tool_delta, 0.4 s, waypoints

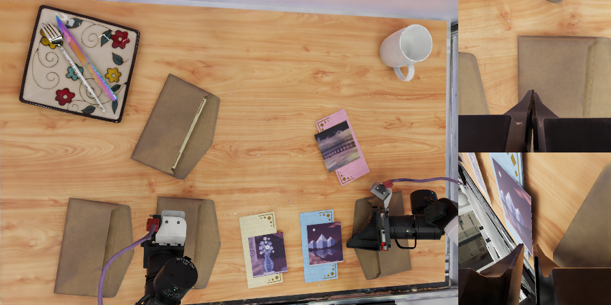R 468 833 -245, -83 56 -9, 56 83 5, 13. L 6 785 -191, 6 79 61, 100 -2 -8, 0. Camera 857, 18 98 -3, 98 -18 0

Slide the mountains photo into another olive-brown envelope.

R502511514499502500501 L500500500
